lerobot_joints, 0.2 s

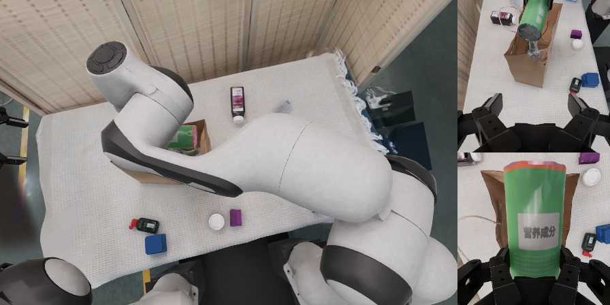R joints -4 12 48 -100 -9 107 106, 455 143 345, -1 -1 -100, -97 24 1, 56. L joints 5 4 33 -95 -29 76 82, 462 444 441, 0 -57 -82, -100 0 0, 85. Camera 153 12 1008, 30 -7 -95, -21 -98 0
{"right_j1.pos": -3.9, "right_j2.pos": 11.6, "right_j3.pos": 48.4, "right_j4.pos": -100.1, "right_j5.pos": -9.0, "right_j6.pos": 107.1, "right_j7.pos": 105.7, "right_grip.pos": 66, "left_j1.pos": 5.0, "left_j2.pos": 3.7, "left_j3.pos": 33.5, "left_j4.pos": -94.6, "left_j5.pos": -29.3, "left_j6.pos": 76.0, "left_j7.pos": 82.0, "left_grip.pos": 100}

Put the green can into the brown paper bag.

{"right_j1.pos": -3.5, "right_j2.pos": 13.4, "right_j3.pos": 47.7, "right_j4.pos": -105.3, "right_j5.pos": -10.7, "right_j6.pos": 113.7, "right_j7.pos": 106.8, "right_grip.pos": 19, "left_j1.pos": 5.0, "left_j2.pos": 3.7, "left_j3.pos": 33.5, "left_j4.pos": -94.6, "left_j5.pos": -29.3, "left_j6.pos": 75.9, "left_j7.pos": 82.0, "left_grip.pos": 100}
